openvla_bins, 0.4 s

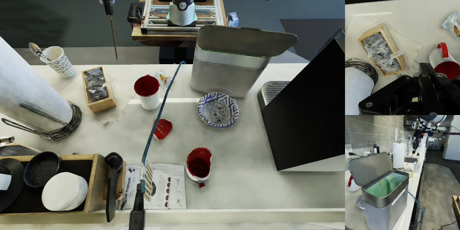R -185 -307 465, -4 62 79, 100 9 -2, 4. Camera 557, 0 -46 -89

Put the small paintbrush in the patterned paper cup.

86 107 132 143 121 141 0
